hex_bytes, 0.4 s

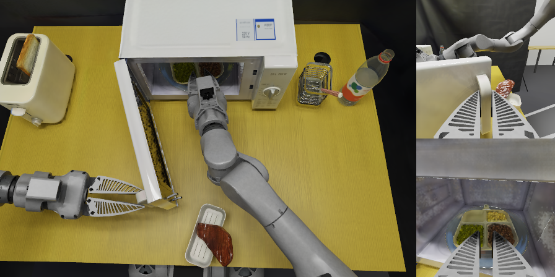R -47 692 424, -17 42 89, 98 0 19, 25. L -177 614 55, 95 30 -6, -6 0 -100, 23. Base. Camera 797, -3 95 31, 100 3 0

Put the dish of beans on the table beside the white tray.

8537F88B4800800800C6D7FE8017FB800800800FFF800800800
